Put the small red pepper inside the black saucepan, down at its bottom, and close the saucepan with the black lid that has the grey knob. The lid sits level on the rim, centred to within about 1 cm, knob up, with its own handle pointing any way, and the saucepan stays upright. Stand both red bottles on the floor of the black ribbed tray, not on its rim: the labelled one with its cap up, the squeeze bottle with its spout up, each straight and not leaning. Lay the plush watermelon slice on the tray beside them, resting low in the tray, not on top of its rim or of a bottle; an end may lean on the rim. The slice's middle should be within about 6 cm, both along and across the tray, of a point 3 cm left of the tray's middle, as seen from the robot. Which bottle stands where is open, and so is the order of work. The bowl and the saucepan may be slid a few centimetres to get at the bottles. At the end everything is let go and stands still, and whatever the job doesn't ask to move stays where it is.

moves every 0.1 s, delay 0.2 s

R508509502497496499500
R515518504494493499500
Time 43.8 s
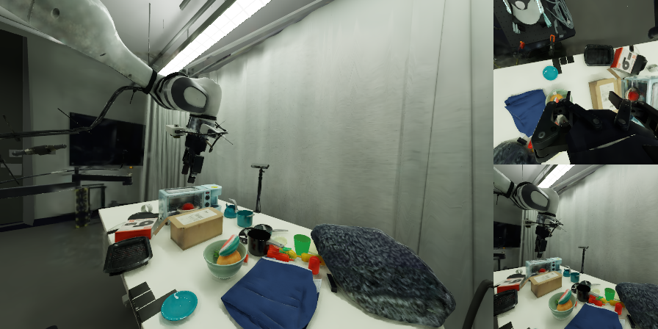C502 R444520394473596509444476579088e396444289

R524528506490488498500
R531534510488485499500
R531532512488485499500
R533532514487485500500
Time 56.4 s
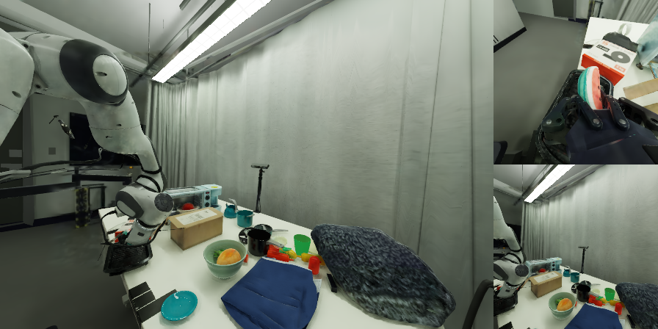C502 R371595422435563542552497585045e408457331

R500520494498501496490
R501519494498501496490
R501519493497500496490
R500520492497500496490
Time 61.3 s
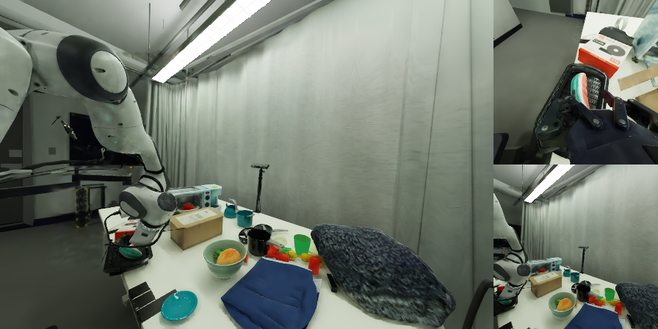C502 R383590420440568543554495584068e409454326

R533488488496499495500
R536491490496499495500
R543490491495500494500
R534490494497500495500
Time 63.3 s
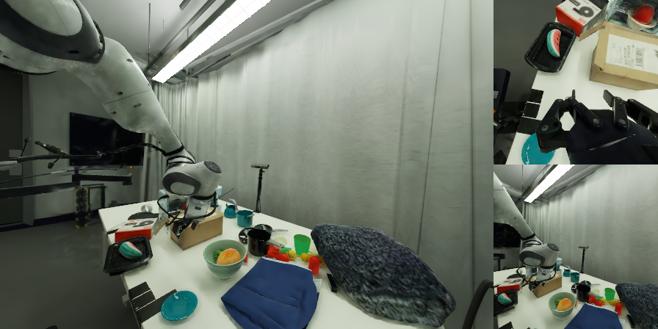C502 R438579414461585535553489584068e413450314

R539495503496500495500
R542497503496500495500
R548497503496500494500
R539498504497500495500
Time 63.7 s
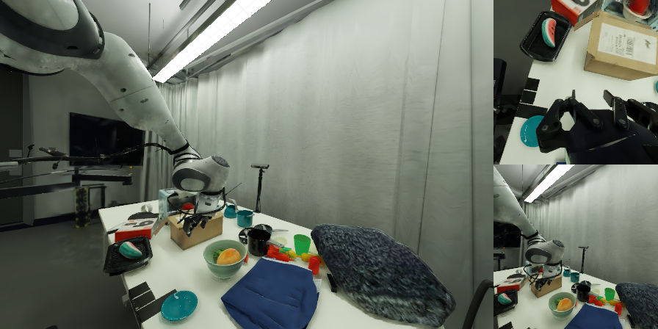C502 R451576413467588533553488584068e415450314

R541499504496499495500
R543500504496499495500
R549500504495499494500
R540500504496500495500
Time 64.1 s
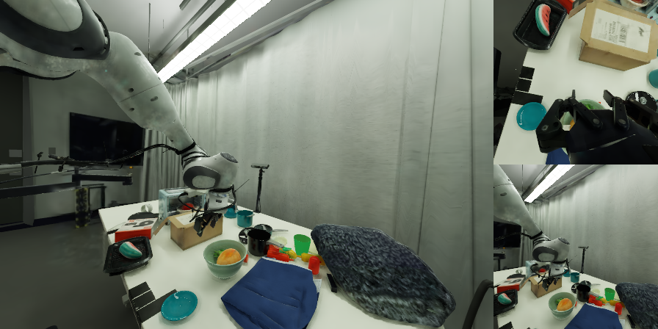C502 R463575412472591532552487584068e418451315

R542501504496500495500
R544502503496500494500
R550502503496500494500
R540502503496500495500
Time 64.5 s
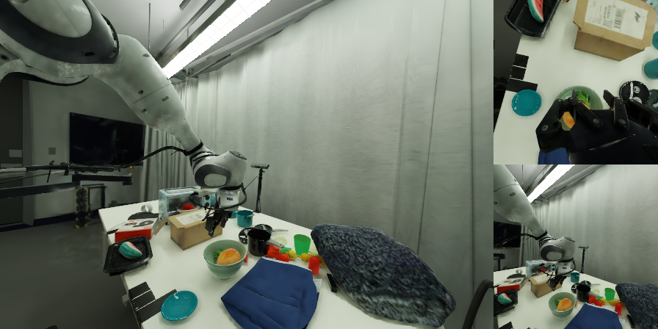C502 R473575412476592530552486584068e421452317

R542503503496500495500
R545503503496500494500
R551503503496499493500
R541503504496499495500
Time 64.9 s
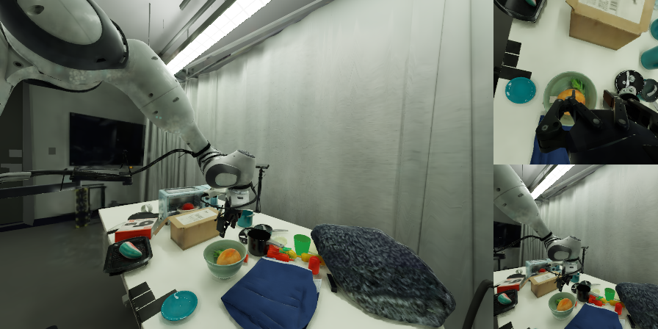C502 R486575410482594528551485584068e425455319

R543504503496500495500
R545505503496499494500
R551506502495499493500
R541505503496499494500
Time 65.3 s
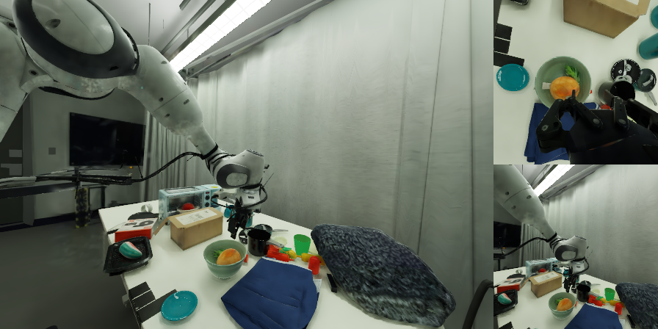C502 R497576409486596526551484585068e428457321

R543506503496500494500
R546507503496500494500
R552507502495499493500
R543506503496499494500
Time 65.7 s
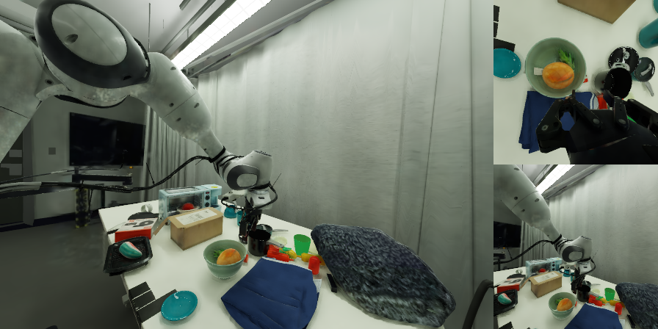C502 R507577408491596525551483585068e432460323

R544508503496499494500
R546509503496499494500
R551509502496499493500
R542508503496498494500
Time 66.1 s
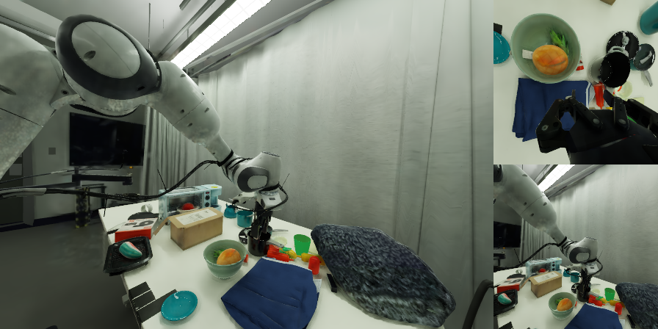C502 R520579407496597522551482584068e437465326

R544509503496498494500
R547509503496498493500
R552509502495498492500
R543508503496497494500
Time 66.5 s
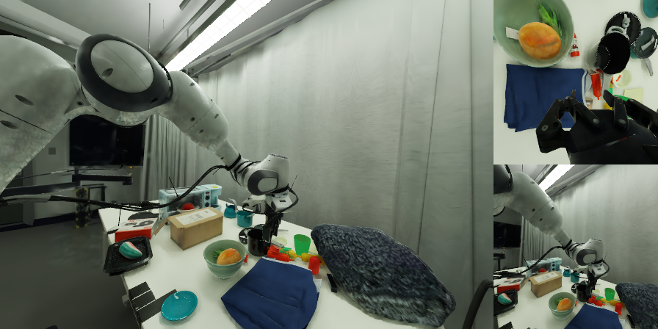C502 R532581406501598520551482584068e441470329

R544509503496497494500
R547509503496497493500
R552509502495497492500
R542508503496497493500
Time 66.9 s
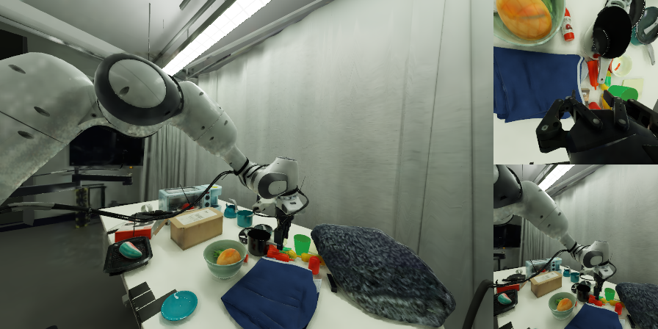C502 R541583404506598519551481584068e445475331

R543508504496497493500
R542508504496496494500
R542507504495496493500
R539506504495496494500
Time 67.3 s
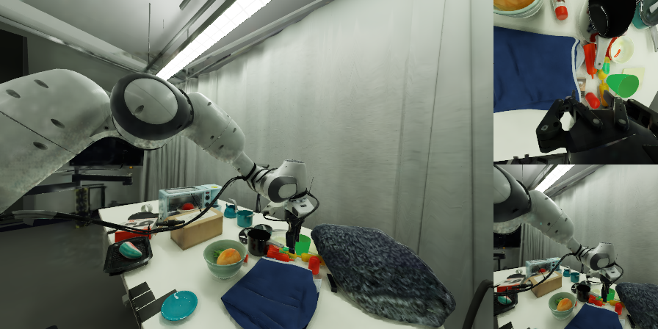C502 R552585403510598517550480584068e450481332

R533506505496496494500
R528505506496496495500
R524504506497496495500
R520503506497497496500
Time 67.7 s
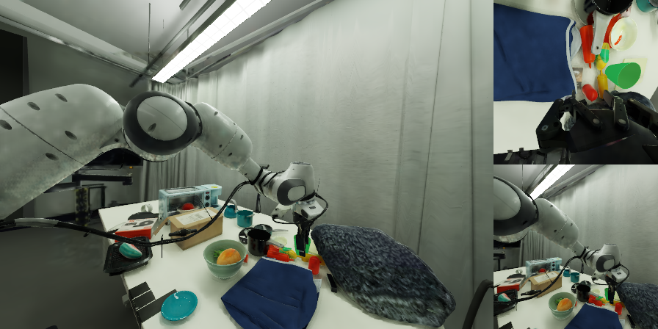C502 R561587402514598515549480585068e454487334

R518502506497497496500
R517502506496496496500
R517502506496496496500
R516502505496497496500
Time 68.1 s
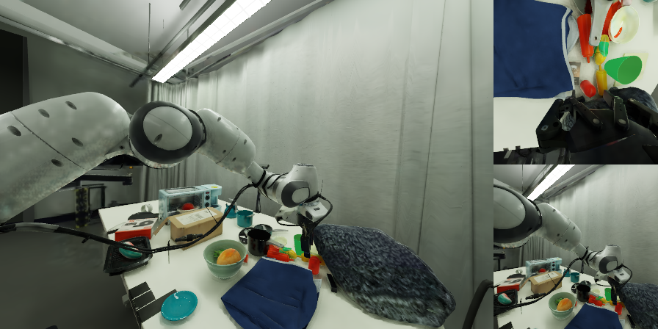C502 R565588402516598515549480585068e456491334

R514502505497497497500
R511501505497497497500
R508500506497497497500
R506500506497497497500
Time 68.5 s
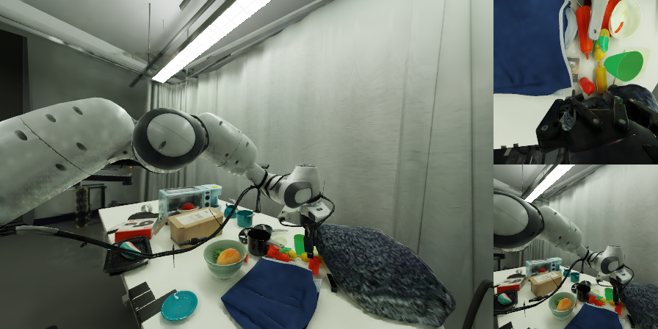C502 R568588402517598514549480585068e457493334

R505500506497497497500
R505500506497497498500
R503500506498497498500
R502501505
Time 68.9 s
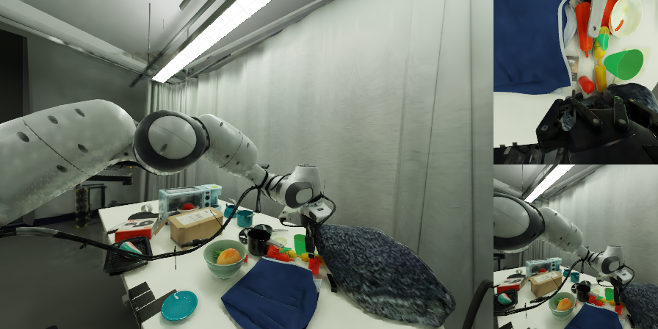C502 R569588402517598513547480586068e457494335

R501501503
hold
hold
R501499498
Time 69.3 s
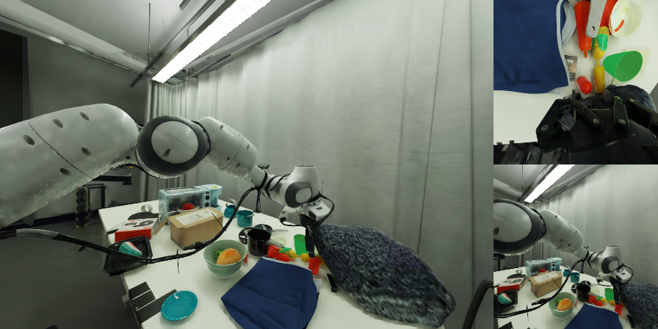C502 R569588404518598512546480587068e457495335

hold
hold
hold
hold
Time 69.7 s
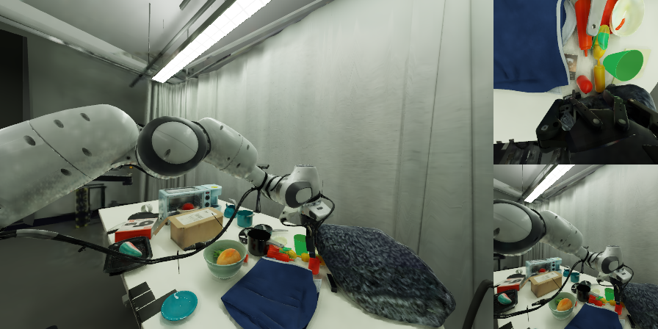C502 R569588403519597512545481587068e458496336

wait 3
R500510501
R502520503
R504531504
R507538506
R509532507
R511524508
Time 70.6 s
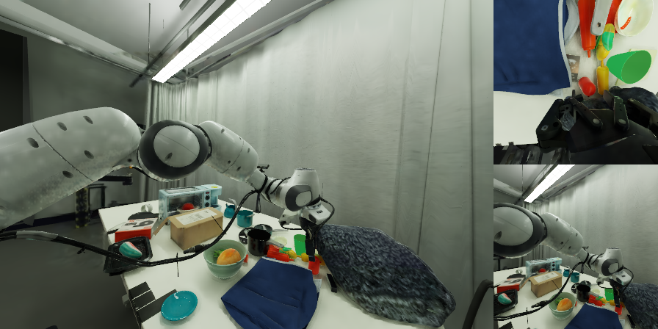C502 R569594402517598510546483587068e458499336

R511515509503501498500
R510509509503501498500
R508504509503501498460
R507503508503501499460
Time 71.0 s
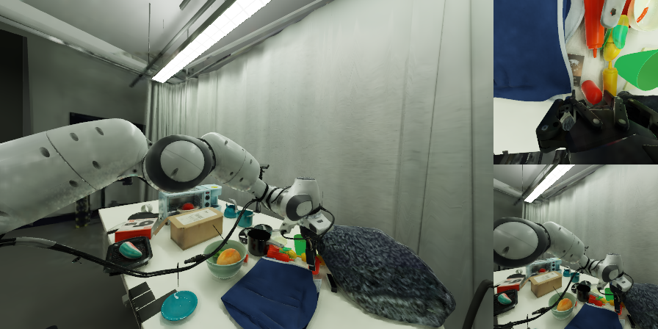C502 R570601403517598510545484588068e460504337

R506502507503501499460
R505502506503501499460
R504502505503501499460
R503502505503501500460
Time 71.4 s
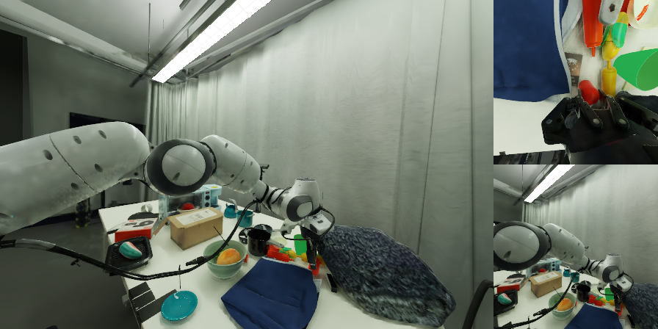C502 R571601403518598510545483588040e460505337

R503502505503501499460
R503502504502501499460
R502502503
R500502502
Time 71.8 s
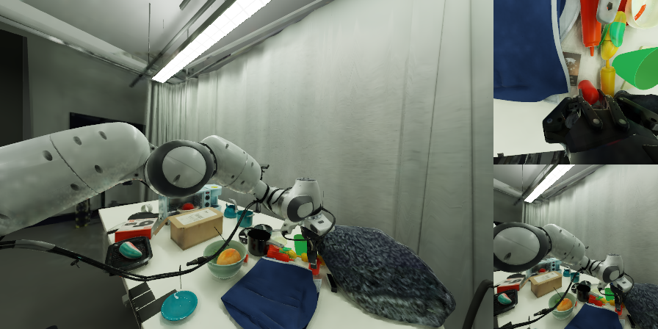C502 R571601404518598512545481587040e460506337

R499502501
R499502501
R497494498
R495486497
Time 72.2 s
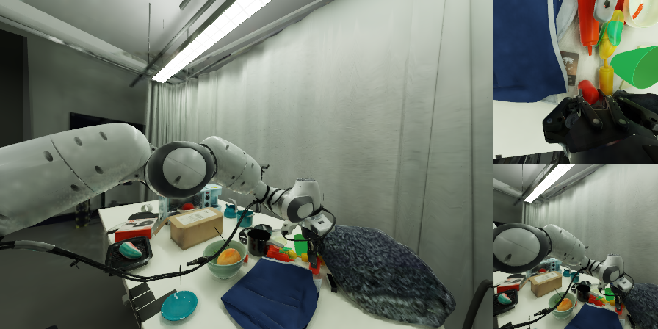C502 R572601405519597513545480587040e460505337

R493474494
R490461491
R487457489
R484458486
R483470486498500503490
R483481486498500503490
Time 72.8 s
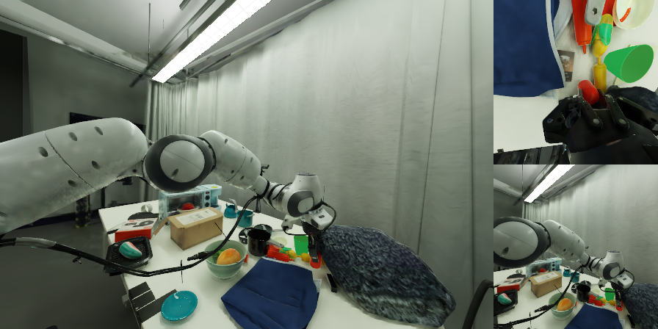C502 R573591405521597514545477586040e459501336

R484489487497500503490
R484493489497499503490
R486493490497499503490
R487492491497499502490
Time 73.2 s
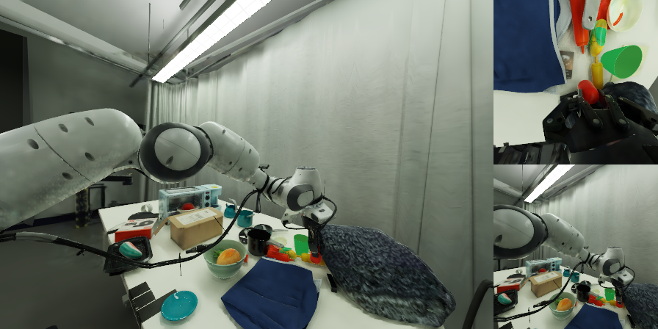C502 R572590404520597514546478586040e458497335

R488492491497499502490
R490495490497499502490
R493499491
R496502493
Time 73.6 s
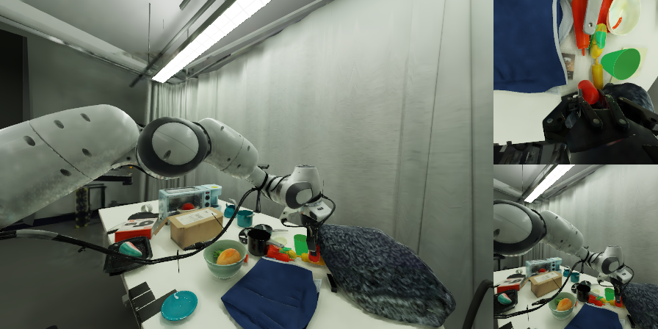C502 R569587403519597513546479586040e457495335

R499504496
R501504499
R502502501
R503500502
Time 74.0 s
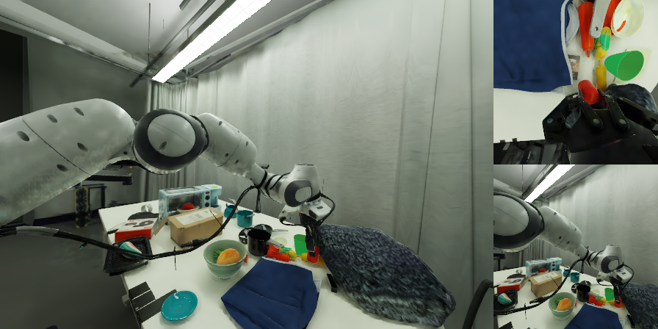C502 R568588401518598512546481587040e456493335

R504500502
R504500502
R504500502
R504500502
R504500502
R504500502
R504500502
R503501502
R503502501
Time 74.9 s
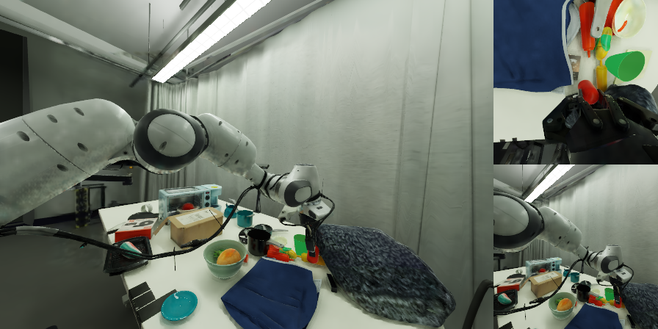C502 R568587401518598512545481587040e456493335

R502502501
R502502500
R502502500
hold
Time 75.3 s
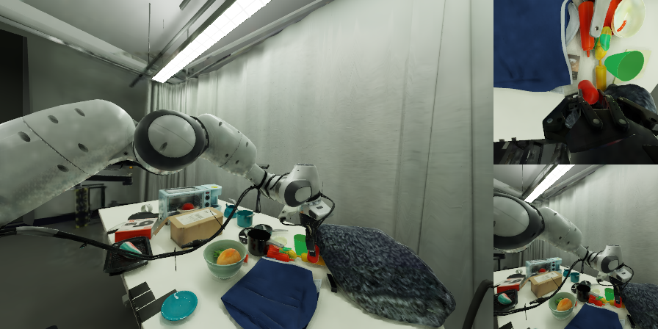C502 R568587402518598512545481587040e457493335

hold
hold
hold
hold
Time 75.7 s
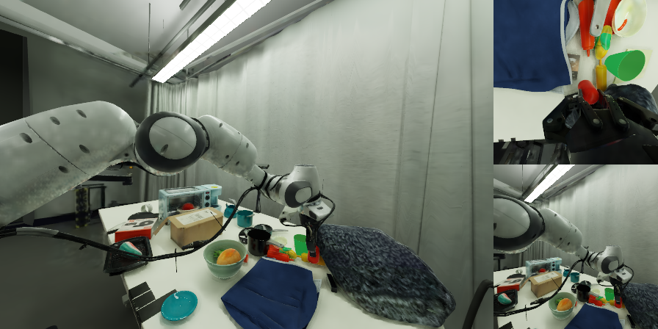C502 R569588402519598512545481587040e456494336

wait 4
R489493507
R479487514499499502490
R469480520499498503490
R460475523498498503490
R454472522497497505490
R450471518496497505490
R449472515495497506490
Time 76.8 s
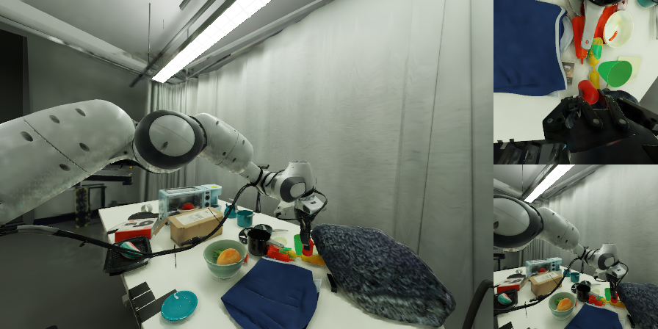C502 R561582411518598512543481588040e453491338

R449473513495498506490
R460481505496499505490
R460483505496498505490
R458485505495498505490
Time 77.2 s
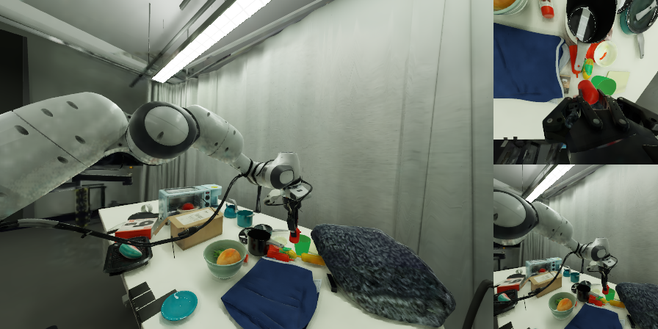C502 R552575418515598510541484590040e449487339

R453483509495497506490
R461486505496498505490
R458488508496497505490
R456491509495497506490
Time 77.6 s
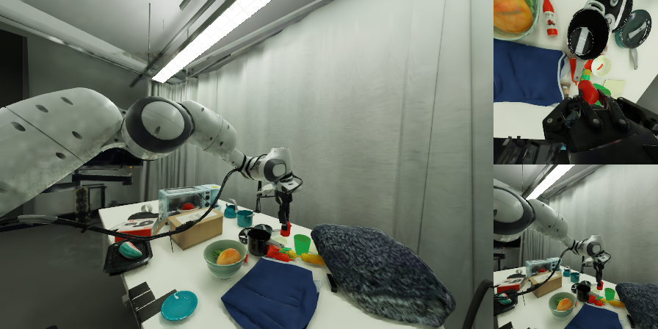C502 R543572423512599508539488591040e445485341

R450493512495496507490
R448501514495496507490
R450508515494495507490
R452514514494495507490
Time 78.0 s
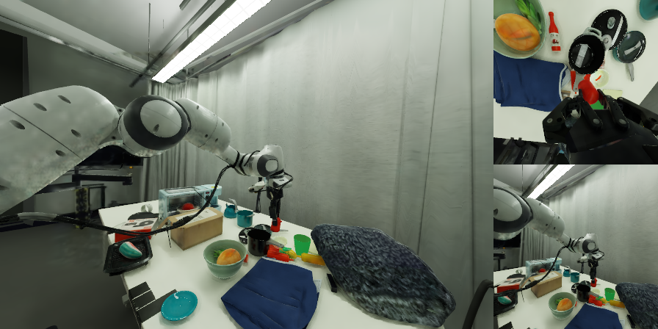C502 R530571430507600505536493593040e442484343

R462526510495496506490
R471536506496497505490
R478543503496498504490
R486544500497499503490
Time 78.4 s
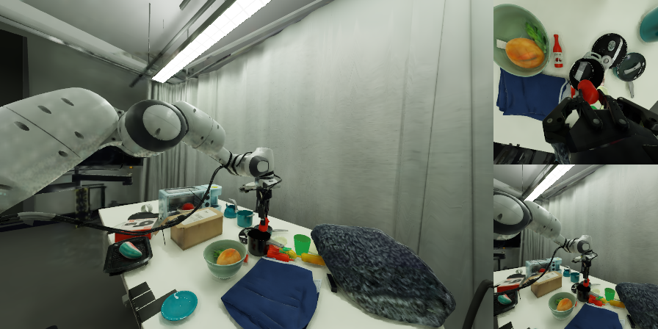C502 R520578434502600501532498595040e440486346

R491539500
R495532501
R495525501
R495515501
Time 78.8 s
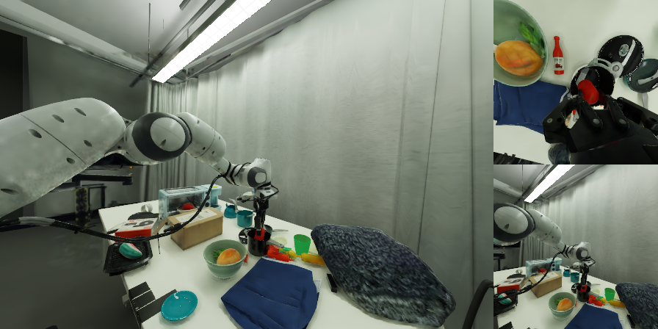C502 R518589434500600499532501595040e441490348

R495512501
R495510501
R494511501
R494512501
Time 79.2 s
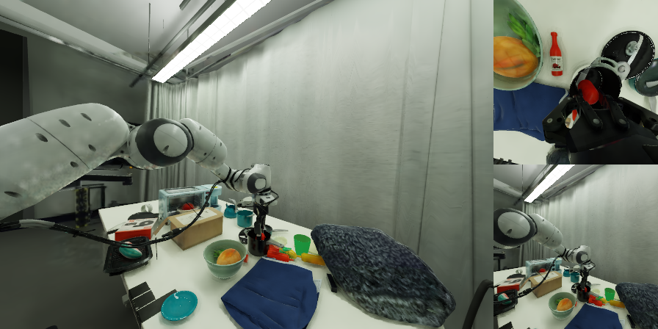C502 R518593434500600499532501595040e441492349

R494512501
R494512501
R494511501
R494507501501500501514
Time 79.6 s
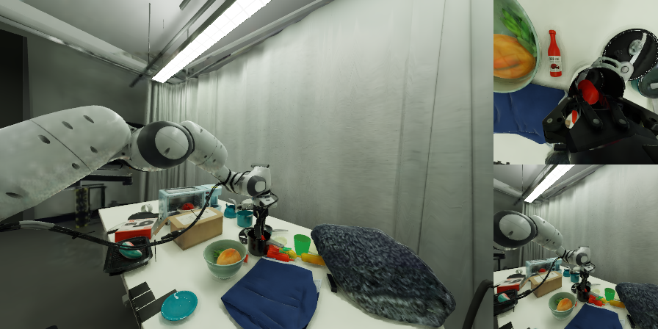C502 R518597434500600499532501595040e442493349

R494504501501500501512
R495502501501500501512
R495501501501500501505
R495501501
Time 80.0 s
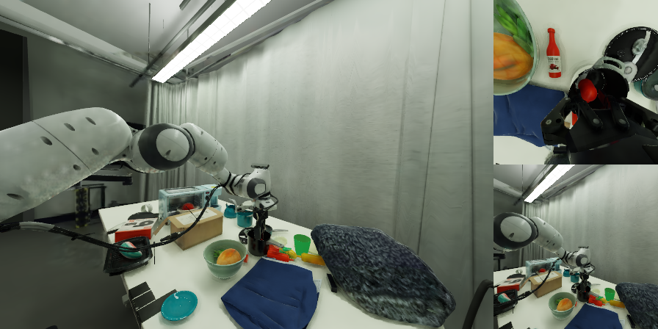C502 R518598434500600498532501595052e442494350

R495501501
R495501500
R496501499
R497500499
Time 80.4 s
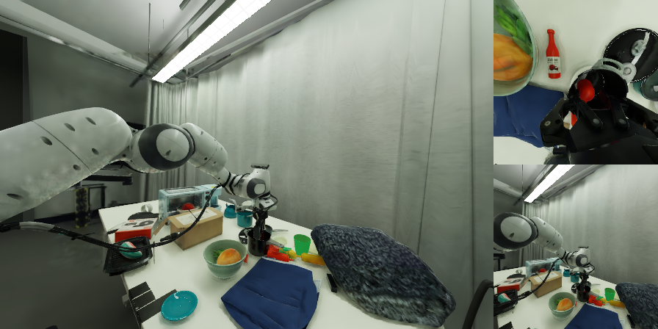C502 R518598434500600499531501595052e442494350

R498498499
R498497499
R499497499
R499497499
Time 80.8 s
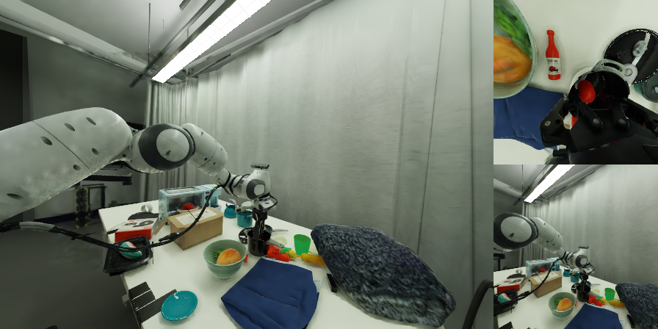C502 R517599434500600499532501595052e442494350

R499497498
R499498498
hold
hold
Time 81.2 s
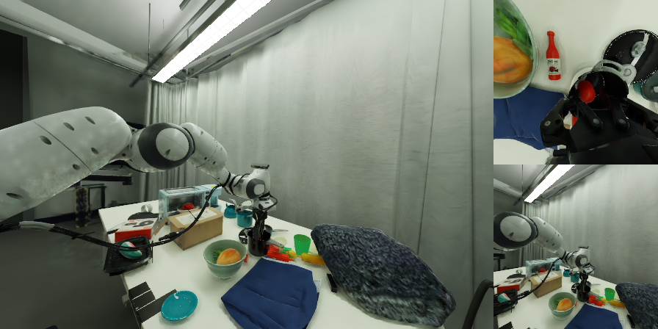C502 R517598434499600499532501595052e442493349

hold
hold
hold
hold
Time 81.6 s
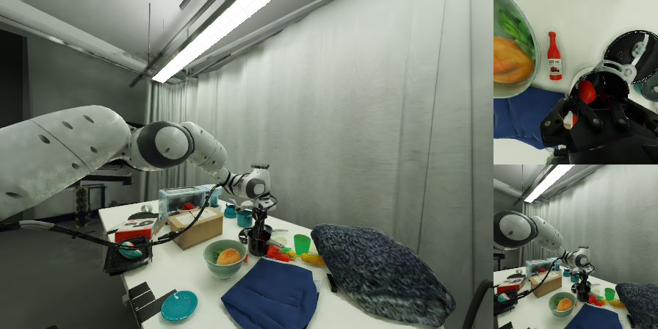C502 R517598434499600499532501595052e441492349

R501486501
R501472501
R506451503502499500500
R509437503502499501500
R525434506506499504491
R541438512510499507491
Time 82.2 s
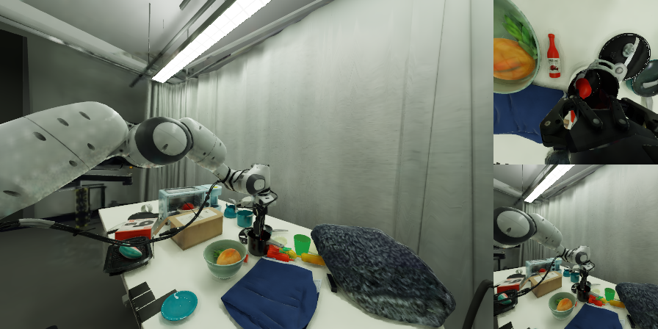C502 R519585436501600503532497595051e442490347

R552460507511499508483
R557482502512498508490
R557501499512498507493
R548518492509498506493
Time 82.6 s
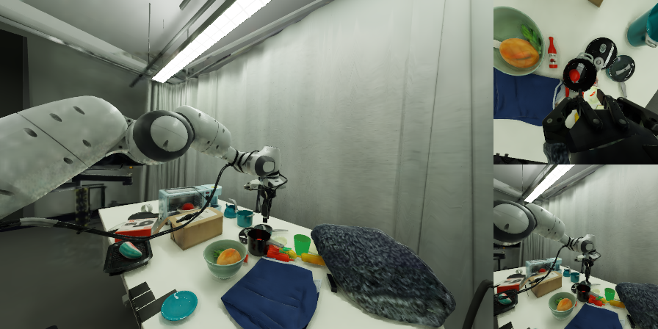C502 R529569437495599513532489594032e447492344

R540527484507498504493e530546490
R533530478506498503495e522528488
R522523483505499502500
R519521481504499502495
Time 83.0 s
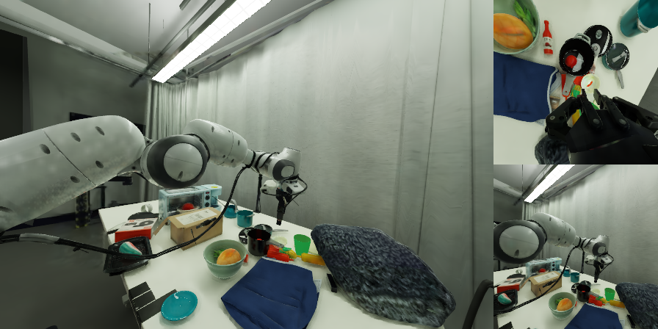C502 R542575431490597521532484593026e456502341

R516524477503499502494
R517528472503499502495
R514525475503500501500
R512526475503500501500
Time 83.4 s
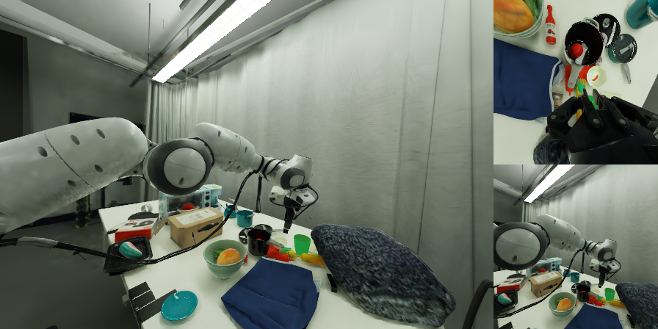C502 R549582423489596524532481593020e459503337

R509525478503499501500
R506523480
R505519482
R504515484502500502500
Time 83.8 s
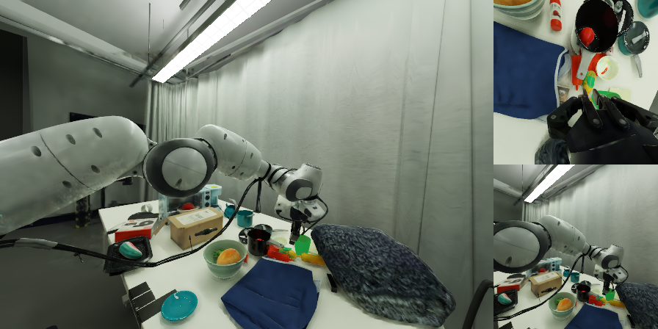C502 R553589417489596526532479592020e461503335

R502509490
R501509494
R500509497
R500510499
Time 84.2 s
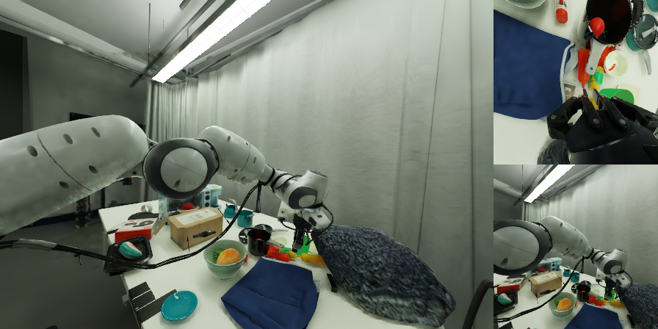C502 R554593414488596527532478592020e462503333

R500512499
R501513499
R502514499
R503513499
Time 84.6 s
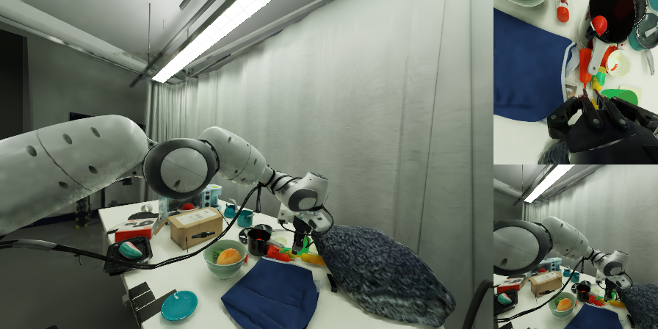C502 R553595413487596527532478592020e462503333

R503510500
R504508500
R504506500
R504506501
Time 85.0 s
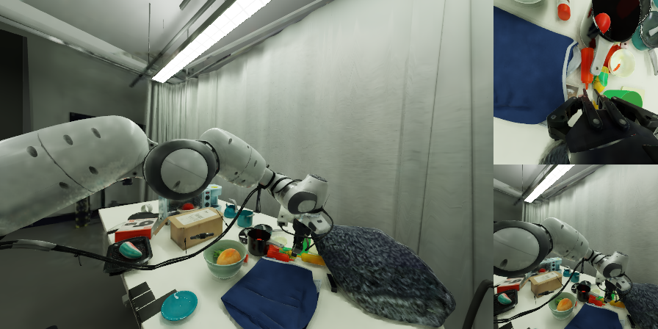C502 R553597413487596527532479592020e463504333

R504506501
R504505501
R504504501
R503501502
R503499502
